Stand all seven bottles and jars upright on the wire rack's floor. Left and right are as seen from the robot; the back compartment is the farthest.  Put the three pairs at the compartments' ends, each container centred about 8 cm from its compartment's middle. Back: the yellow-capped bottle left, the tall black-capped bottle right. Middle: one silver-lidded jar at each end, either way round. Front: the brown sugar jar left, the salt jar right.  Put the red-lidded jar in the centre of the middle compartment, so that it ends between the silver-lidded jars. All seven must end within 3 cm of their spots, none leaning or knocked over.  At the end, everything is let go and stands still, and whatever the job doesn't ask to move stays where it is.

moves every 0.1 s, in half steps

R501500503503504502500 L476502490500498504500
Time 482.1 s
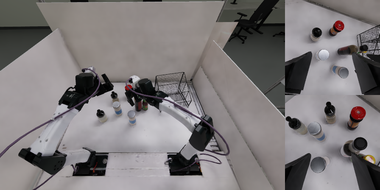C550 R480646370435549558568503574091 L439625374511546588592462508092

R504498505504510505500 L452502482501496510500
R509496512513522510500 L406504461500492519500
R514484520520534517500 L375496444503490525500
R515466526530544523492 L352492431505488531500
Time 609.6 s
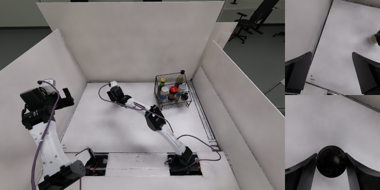C550 R437683404453544577584497554061 L381627351476546585596500527092

R500396500514502516490
R500418500511502513490
R499450502506502509490
R496486502
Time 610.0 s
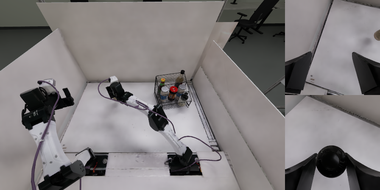C550 R438669404451537579585499553061 L381627351476546585596500527092

R495514501
R495522501
R493522500
R493520500
R495520501
R495520501
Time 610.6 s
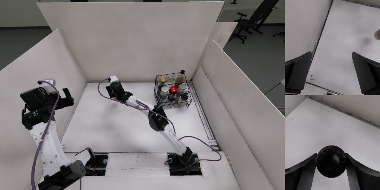C550 R438668404451536579585500553061 L381627351476546585596500527092

R495522501
R495522501
R497520501
R498512499
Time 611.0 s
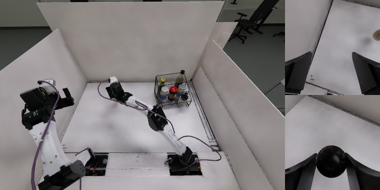C550 R437671404451537579585499553061 L381627351476546585596500527092

hold
R500496500
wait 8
R521484496
R543470491502504501490
R583446483500506500490
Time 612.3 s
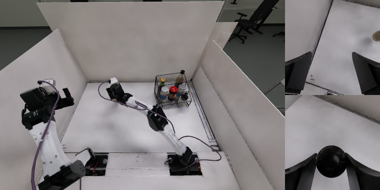C550 R439675403452540578585498553061 L381627351476546585596500527092

R619408479502510501490
R644356480506514509490
R655324487512518515490
R665336486512518515490
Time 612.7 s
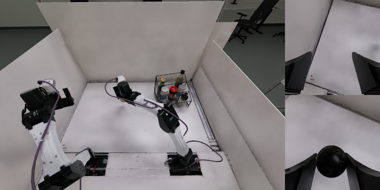C550 R457661399457540581588498548061 L381627351476546585596500527092

R666372477509518508490
R669424470503516502490
R671462466498516499490
R676486462495516497490
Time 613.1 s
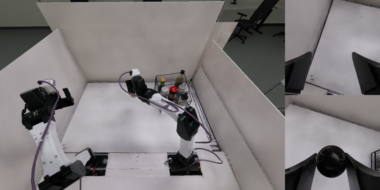C550 R479646396462535586592500540061 L381627351476546585596500527092

R676492462495514497490
R675492459497512498490
R673492456497512498490
R670498452496510495490
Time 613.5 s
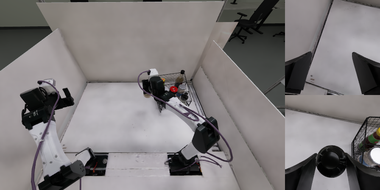C550 R510641391473534590596502528061 L381627351476546585596500527092

R667506452494508494490
R659526459493506493490
R652544466491506492490
R619576489488502493490
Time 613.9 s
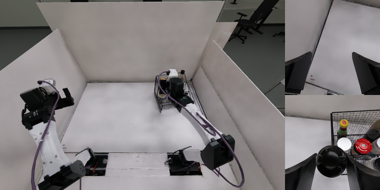C550 R538639387484531593599502517061 L381627351476546585596500527092

R587600507486498492490
R543598517489492495490
R515584521493488496490
R498556518497488498490
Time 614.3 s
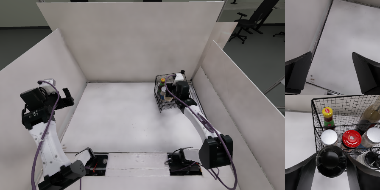C550 R547650389486536592599501515061 L381627351476546585596500527092

R496536510499490497490
R498526503499492497490
R500524500499494497490
R500524500497494498490
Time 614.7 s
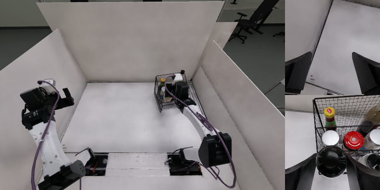C550 R546650390484535592599501516061 L381627351476546585596500527092

R501526498497494498490
R501524498497496498490
R501522498
R501514498
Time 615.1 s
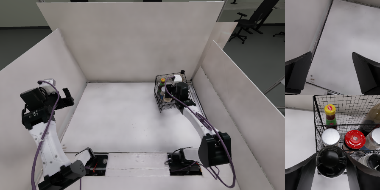C550 R546653390483536592598500518061 L381627351476546585596500527092

R500508500
hold
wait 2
R501516503
R501528505
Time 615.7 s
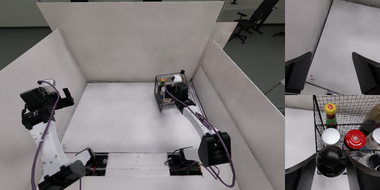C550 R546654390482536591598500519061 L381627351476546585596500527092

R501542505
R502550504
R503556502
R502556501
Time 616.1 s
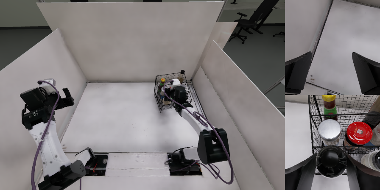C550 R547664390483539591598500519061 L381627351476546585596500527092

R501536503
R501534503
R499530502
R499532502
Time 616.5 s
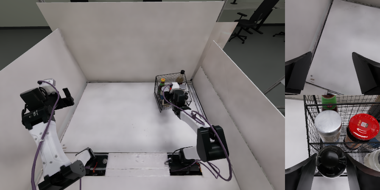C550 R547671390483538591598500519061 L381627351476546585596500527092

R500530500
R500520500
R500514500
R500514500
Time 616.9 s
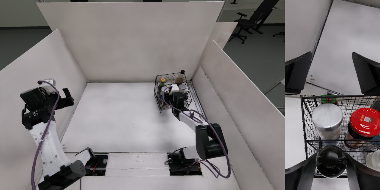C550 R547674390483537591598500519061 L381627351476546585596500527092

R500518500
R500520500
R500520500
R500516500
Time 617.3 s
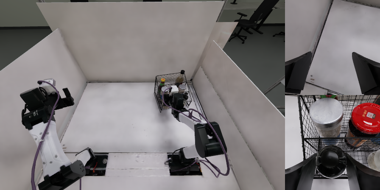C550 R547677390483537591598500519061 L381627351476546585596500527092

R500510500
R500508500
R499508497
R499508497
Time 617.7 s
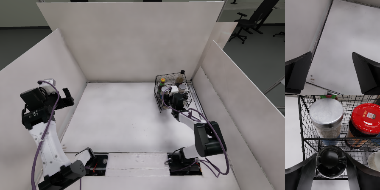C550 R547677390483536592598500519061 L381627351476546585596500527092

R499508497
R499508497
R499508497
R499508497
R501508498
R501508498
R502510497496500500460
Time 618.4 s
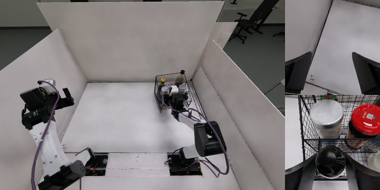C550 R547677390482535592598500519058 L381627351476546585596500527092

R500510496496500500460
R500510496496500500460
R500510496496500500514
R500510496496500500511
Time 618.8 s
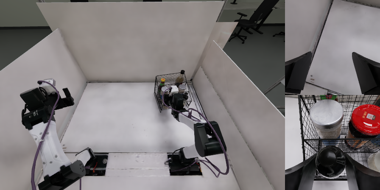C550 R547677390482535592598500519063 L381627351476546585596500527092

R500510496496500500511
R500508496
R500508496
R500508496
R502484485
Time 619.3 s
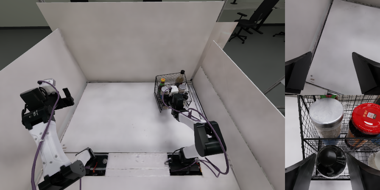C550 R547677390482536592598500519069 L381627351476546585596500527092

R505460473
R510428450
R512394435
R511398443509500501500
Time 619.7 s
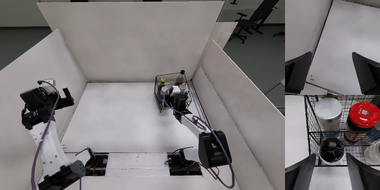C550 R548670383483537591598500519069 L381627351476546585596500527092

R510422457
R508442472502500501500
R505442477502500501500
R504416474511500502505
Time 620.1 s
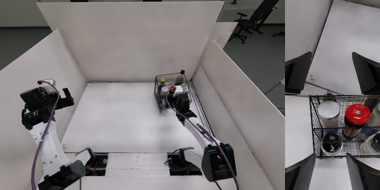C550 R549665377483538591598500518069 L381627351476546585596500527092

R503392472517498503505
R503398476517498503505
R503414483514498504500
R504418479512498503506
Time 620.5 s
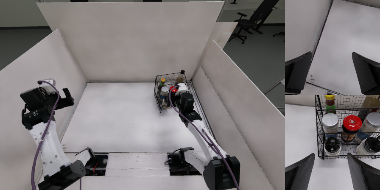C550 R550654374483533593598500518074 L381627351476546585596500527092

R503412472512498503505
R503400469515498502500
R503398472517498503500
R503426480512500503500
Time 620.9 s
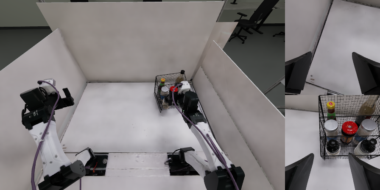C550 R550644371482528594598500518078 L381627351476546585596500527092

R502456489506500501500
R500472493
R499472495
R499468497507500500500
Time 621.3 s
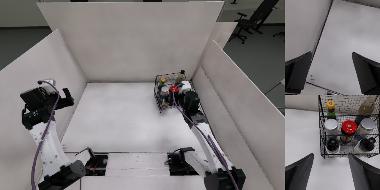C550 R551644370482530594598500518078 L381627351476546585596500527092

R498464499509500501500
R500466500509500501500
R501474498506500501500
R501486498
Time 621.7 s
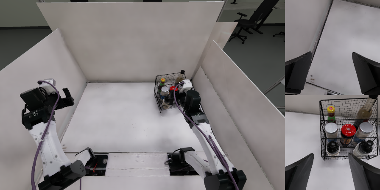C550 R551640370482527595598500518078 L381627351476546585596500527092

R499494497
hold
hold
hold
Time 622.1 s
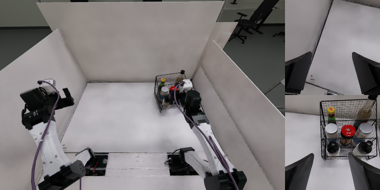C550 R551639369482526595598500518078 L381627351476546585596500527092

hold
hold
hold
hold
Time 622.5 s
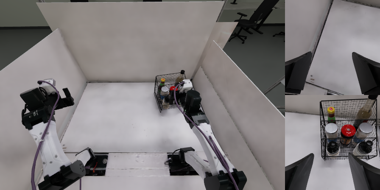C550 R551639369482527595598500518078 L381627351476546585596500527092

hold
hold
hold
hold
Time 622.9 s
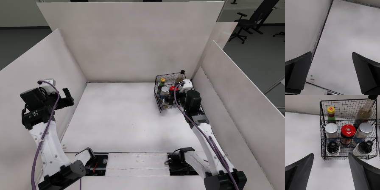C550 R551639369482527595598500518078 L381627351476546585596500527092

hold
hold
hold
hold
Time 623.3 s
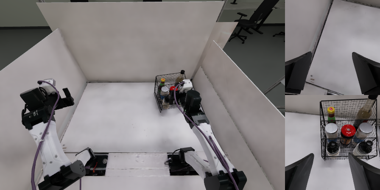C550 R551639369482527595598500518078 L381627351476546585596500527092

done
